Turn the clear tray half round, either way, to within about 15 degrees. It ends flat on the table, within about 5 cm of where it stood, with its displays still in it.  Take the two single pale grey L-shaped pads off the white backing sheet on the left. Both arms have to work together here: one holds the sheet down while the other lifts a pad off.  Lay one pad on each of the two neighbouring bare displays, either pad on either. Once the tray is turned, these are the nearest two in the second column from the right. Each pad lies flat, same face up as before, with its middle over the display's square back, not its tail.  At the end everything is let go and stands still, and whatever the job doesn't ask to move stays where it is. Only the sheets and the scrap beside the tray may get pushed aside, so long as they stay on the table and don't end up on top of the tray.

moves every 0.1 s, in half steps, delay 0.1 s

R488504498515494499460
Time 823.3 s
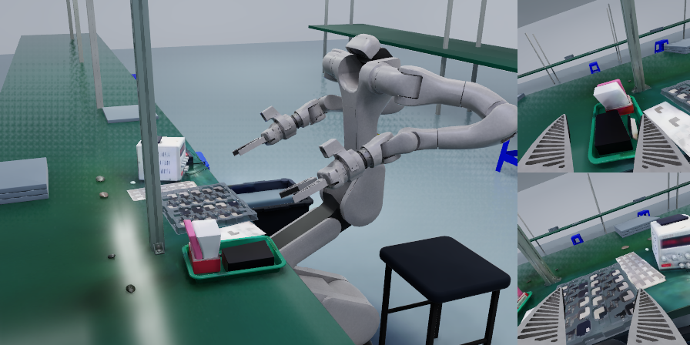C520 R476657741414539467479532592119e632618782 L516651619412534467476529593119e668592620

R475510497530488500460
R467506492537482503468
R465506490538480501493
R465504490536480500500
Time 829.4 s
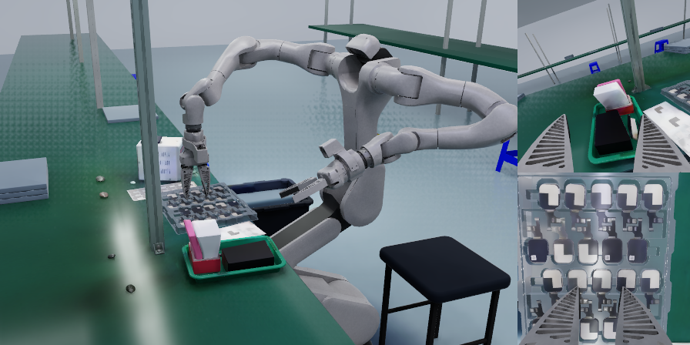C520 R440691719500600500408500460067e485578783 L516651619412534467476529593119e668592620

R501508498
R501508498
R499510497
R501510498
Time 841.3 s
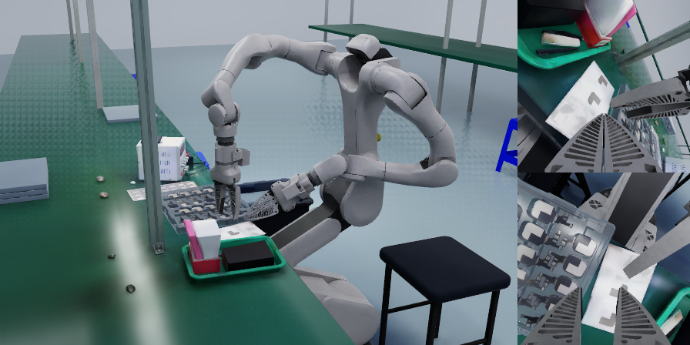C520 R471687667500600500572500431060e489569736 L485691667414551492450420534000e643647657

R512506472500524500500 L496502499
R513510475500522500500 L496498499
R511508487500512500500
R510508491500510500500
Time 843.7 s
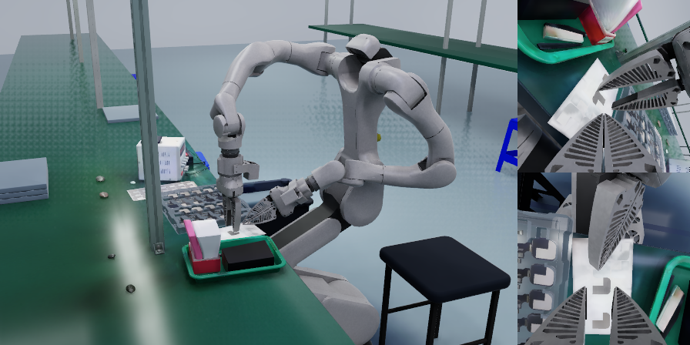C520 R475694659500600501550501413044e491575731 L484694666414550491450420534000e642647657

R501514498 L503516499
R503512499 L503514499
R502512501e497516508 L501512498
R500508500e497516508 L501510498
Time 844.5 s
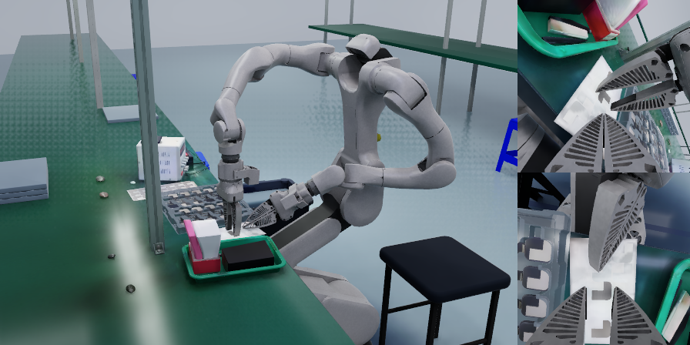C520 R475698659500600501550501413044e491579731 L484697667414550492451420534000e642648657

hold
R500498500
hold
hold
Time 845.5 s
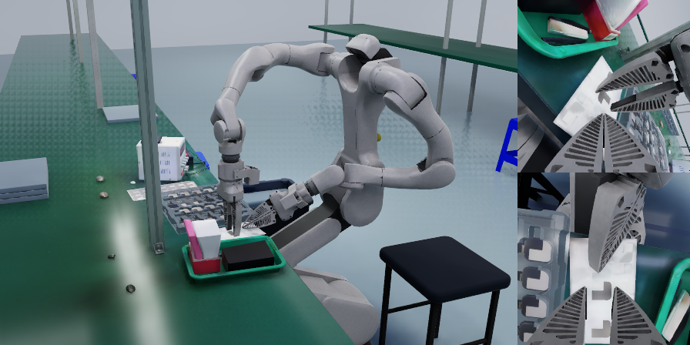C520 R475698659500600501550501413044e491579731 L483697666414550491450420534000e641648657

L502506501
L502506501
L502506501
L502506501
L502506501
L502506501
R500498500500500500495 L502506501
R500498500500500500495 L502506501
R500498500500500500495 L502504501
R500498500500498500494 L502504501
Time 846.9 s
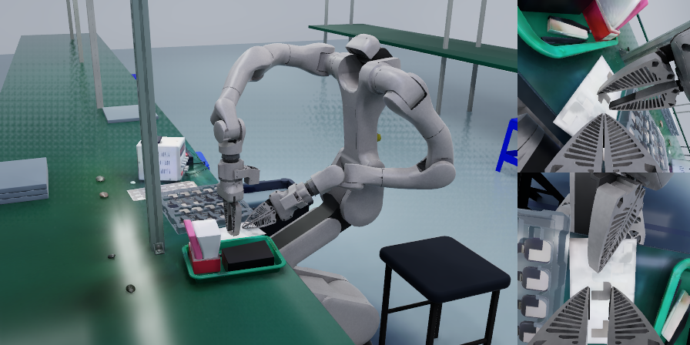C520 R476698659500600500550500413033e491579731 L483697666414550491450420534000e641648657

R497500501502498501494 L502506501
R497500501502498501494 L502506501
R497500501500500500495 L503506499
R497498501500500500495 L503506499
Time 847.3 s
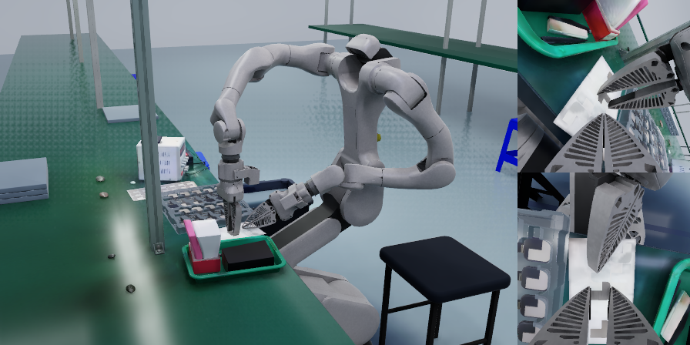C520 R476698659500600501550500413030e491579731 L483697666414550491450420534000e641648657

R497494501500500500507 L502506501
R499492502 L502506501
R497484501 L502506501
R497478501 L503506499
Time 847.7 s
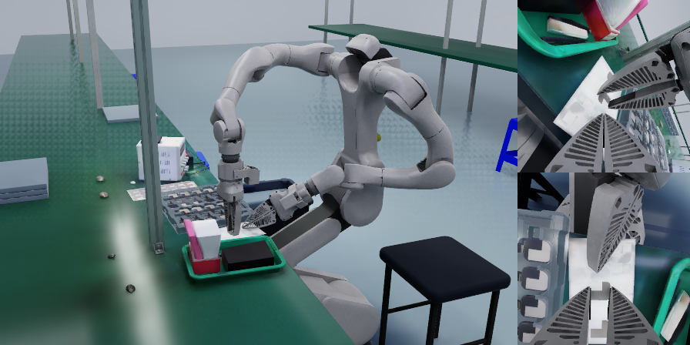C520 R476697659501600501549500413030e491579731 L483697667414550491450420534000e641648657

R497468501 L503506499
R497460501 L503506499
R496470499 L503506499
R498482493 L503506499
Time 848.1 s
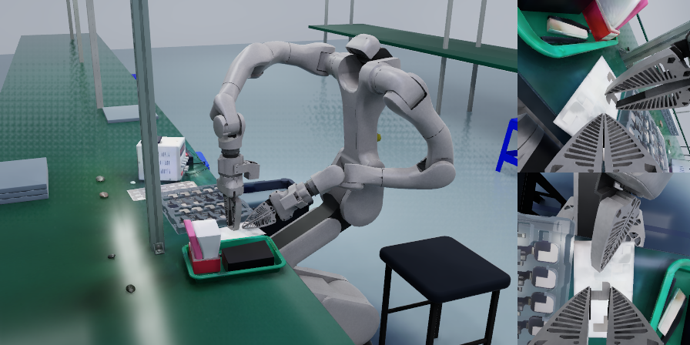C520 R476693660501600502550501413030e490576732 L483697667414550491450420534000e641648657

R499490496 L503506499
R499490496 L503506499
R498490493 L503506499
R498492493 L503506499
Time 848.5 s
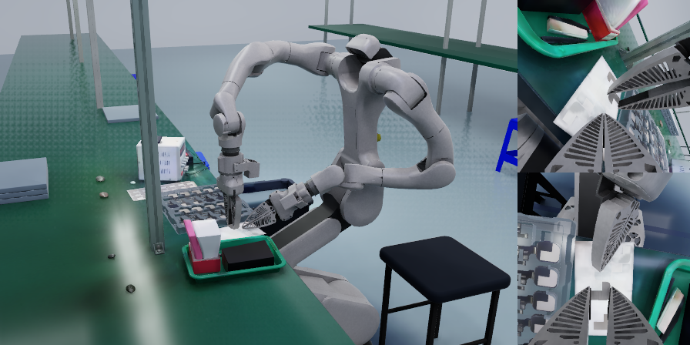C520 R476692660501600501550501413030e490575732 L483697667414550491450420534000e641648657

R497494497 L503506499
R499496497 L503506499
L503506499
L503506499
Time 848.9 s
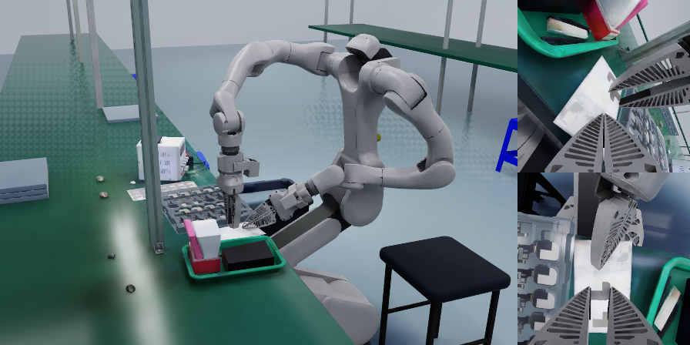C520 R475691659500600501550501413030e490574733 L483697667414550491450420534000e641648657

L503506499
R495486519 L503506499
R491472537 L503506499
R480472555 L503506499
R473482569501504503500 L503506499
R474486571499506502500 L503506499
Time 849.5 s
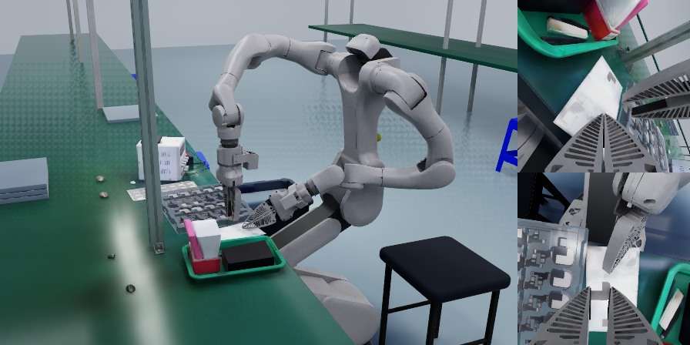C520 R474687669501600501550501413030e488567740 L483697667414550491450420534000e641648657

R475488570499506502500 L503500499
R476492572 L504496499
R477494575499504502500e489486572 L504492499
R485496548e492498552 L502494501
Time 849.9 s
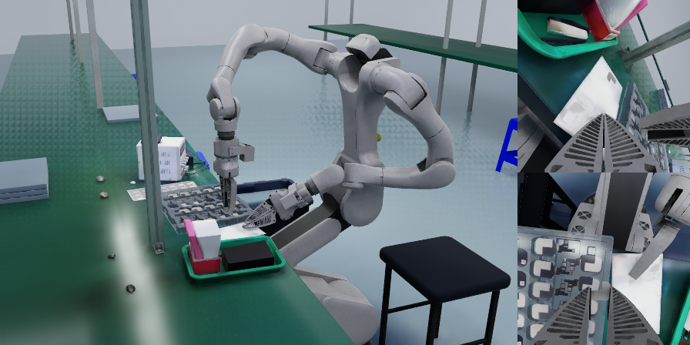C520 R471685681500600501548501412030e486562751 L484697666414550491450420534000e641648657

R486498546498506499500 L497490497
R483500560 L492484493499498502500
R479502575499506502500 L486480491499496502500
R487500546 L489486494
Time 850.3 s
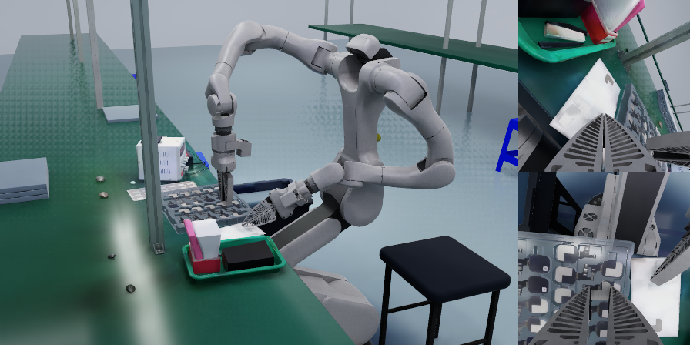C520 R468685693500600501546501411030e485560761 L483695666414550491450420534000e641648658

R487500546 L478488486499494502500
R484504562500504500500 L465492479500492500500
R484506575 L458492474500490500500
R491504550e503508544 L471492481499494502500
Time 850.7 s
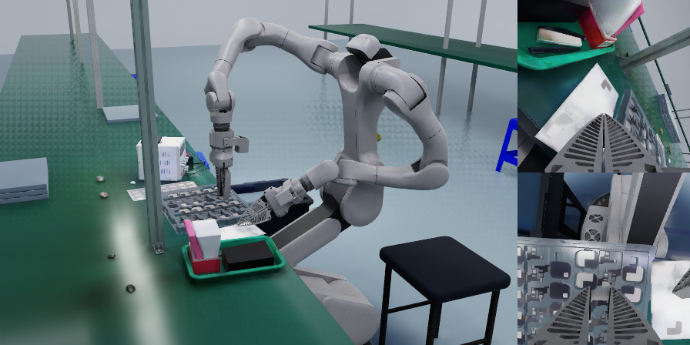C520 R465685704500600501544501410030e485558771 L478693663415551487448421532000e637650659

R491504548e505512546 L476500485501494503500
R492510559500504500500 L475506482499492502500
R494514564 L471506481499492502500
R491508550 L476504485
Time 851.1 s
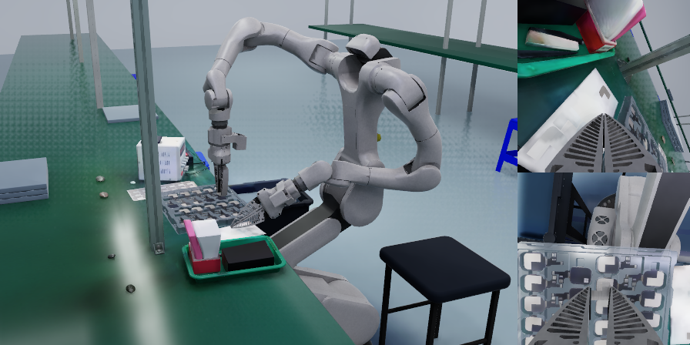C520 R463686714499600501543501410030e487559780 L473694661415550484447420530000e631653661

R493510538 L483504488
R497512533501502498500 L489504490
R501514528 L491504495
R498512523 L493504495
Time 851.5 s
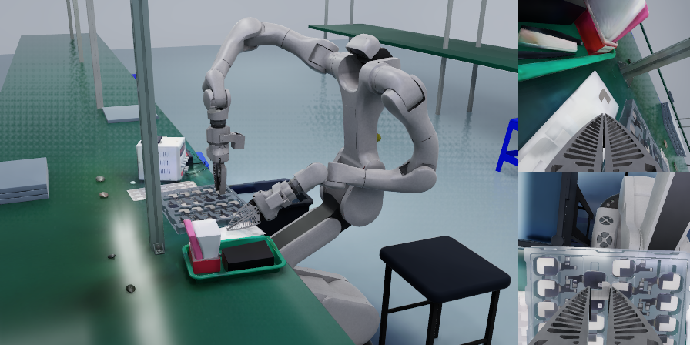C520 R461687721500600501542501409030e488560785 L471696659415550483447421530000e628654661

R501510522 L495504496
R502510518 L495502496
R501510515 L495502496
R502508513e503510514 L495500496
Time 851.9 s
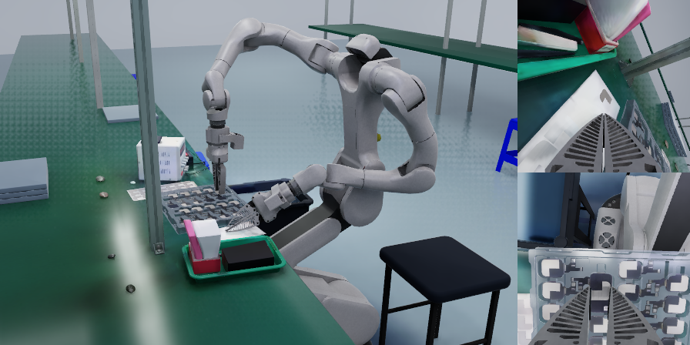C520 R461688724500600501542501409030e488561787 L470697659415550483447421530000e628654661

R503506510e502510511 L497504497
R505506504 L497506497
R507508505 L498508495
R505506504 L499506496
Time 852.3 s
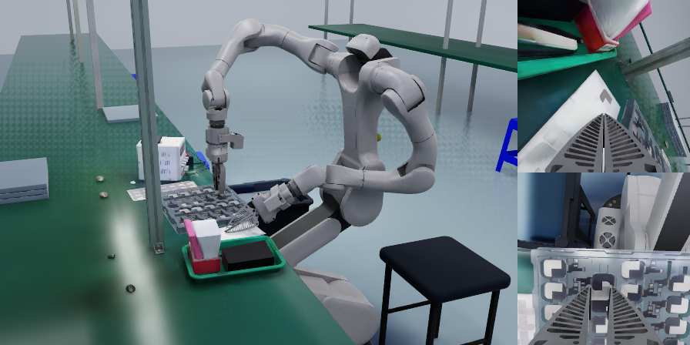C520 R460688725500600500541501409030e489562789 L469697658415550483448420530000e627654661

R505506504 L501506496
R503504503 L501506496
R501504503 L501506496
L501506496
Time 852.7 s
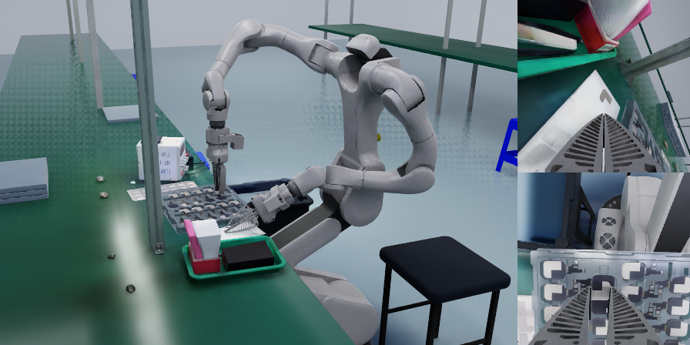C520 R461689725500600501542501409030e489562789 L469697658415549483448420530000e627654661

L501506496
L501506496
L501506496
R500504500500502500500 L501506496
R503508499 L501506496
R501512498 L501506496
R501512498 L501506496
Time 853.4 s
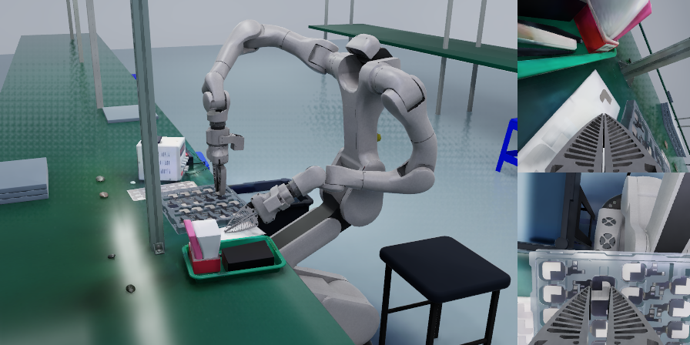C520 R461690725500600501541501409030e489563789 L469697658415549483448420530000e627654661

R501512498 L501506496
R499512497 L501506496
R499512497 L503506497
R499512497 L503506497
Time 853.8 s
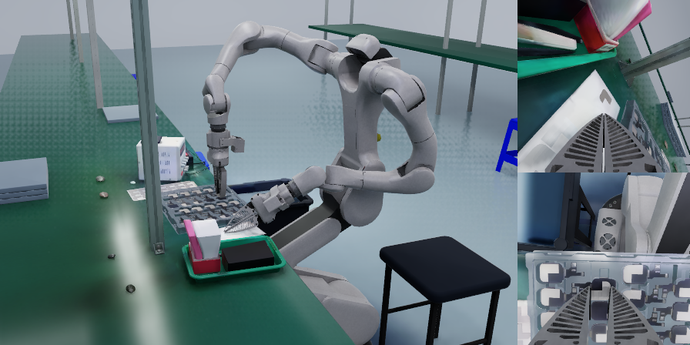C520 R461692726500600501541501409030e488564788 L469697658415549483448420530000e627654661

R499510497 L501506496
R499510497 L503506497
R499510497 L503506497
R499508497 L501506496
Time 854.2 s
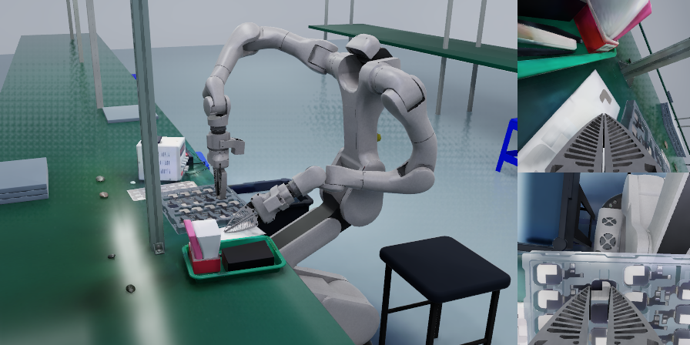C520 R462694726500600501541501409030e488565788 L469697658415549483448420530000e627654661

R497504497 L503506497
R497502497 L503506497
R499502496 L503506497
R499502496 L503506497
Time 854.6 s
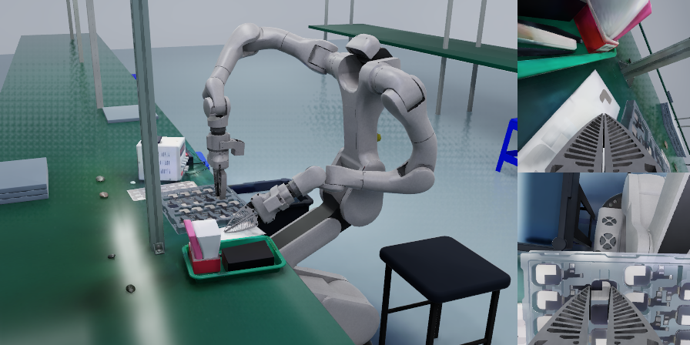C520 R461695726500600501541501409030e488565788 L469697658415549483448420530000e627654661

L503506497
L503506497
L503506497
L503506497
L503506497
R500500500500500500514 L503506497
R500500500500500500509 L503506497
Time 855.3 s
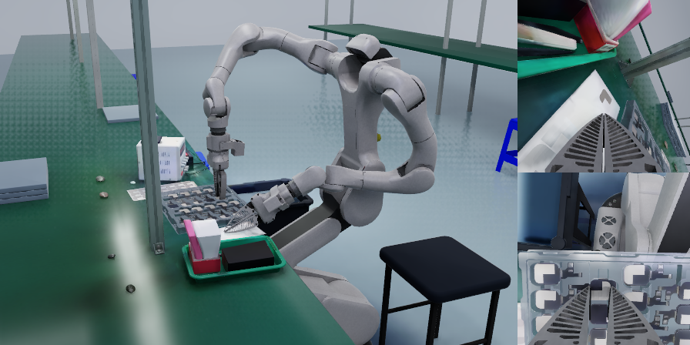C520 R461695725500600501541501409033e488565788 L469697658415549483448420530000e627654661

L503506497
L503506497
L503506497
L503506497
R501490498 L503506497
R499482496 L503506497
R498472482 L503506497
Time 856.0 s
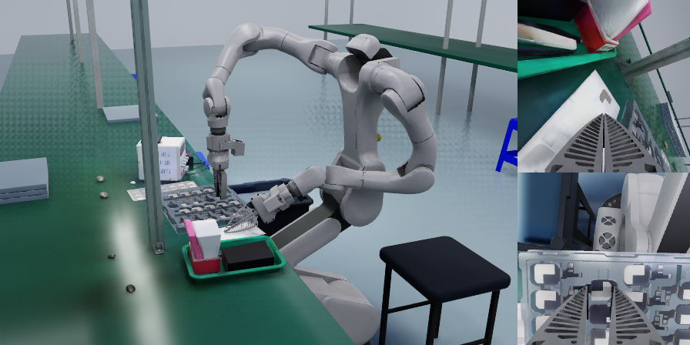C520 R462694725500600501541501409039e488565787 L469697658415549483448420530000e627654661

R498466471 L503506497
R495464449499498504500 L503506497
R493468436 L503506497
R492476446499496504500 L503506497
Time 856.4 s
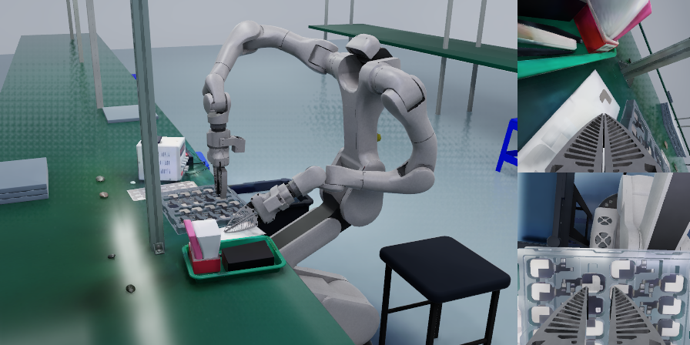C520 R462689718500600500541500409039e487563783 L469697658415549483448420530000e627654661

R493486444 L503506497
R498490435 L503506497
R499490427499496502500 L503506497
R500496458e492516469 L503506497
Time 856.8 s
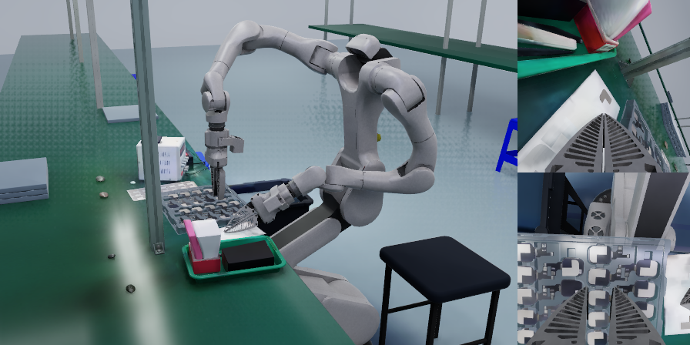C520 R460685703498600499543500410039e485563773 L469697658415549483448420530000e627654661

R500498458e493520468 L503506497
R500500442502498501500 L503506497
R502500429500494500500 L503506497
R505500457 L503506497
